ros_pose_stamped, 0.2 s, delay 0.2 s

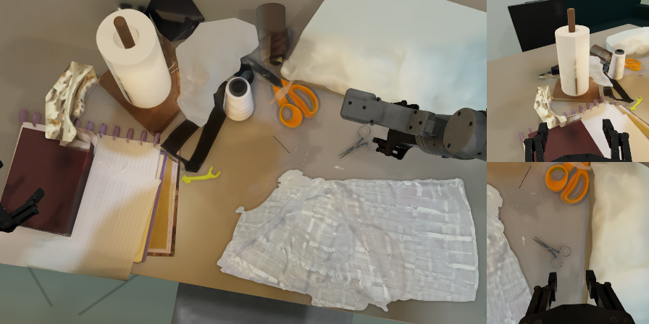R 460 -121 120, 28 28 -92, 96 -11 25, 38. L 264 429 179, 88 -39 -26, -41 -91 -2, 72. Camera 173 65 999, 21 4 -98, 17 -99 0
right_pose: {position: {x: 0.4597, y: -0.1208, z: 0.1199}, orientation: {x: -0.717, y: -0.667, z: -0.202, w: 0.011}}
right_gripper: {position: 0.0379}
left_pose: {position: {x: 0.2643, y: 0.4287, z: 0.1788}, orientation: {x: 0.775, y: -0.175, z: 0.596, w: 0.119}}
left_gripper: {position: 0.0724}

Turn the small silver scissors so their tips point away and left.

right_pose: {position: {x: 0.4620, y: -0.1103, z: 0.0890}, orientation: {x: -0.624, y: -0.772, z: -0.124, w: 0.004}}
right_gripper: {position: 0.0299}
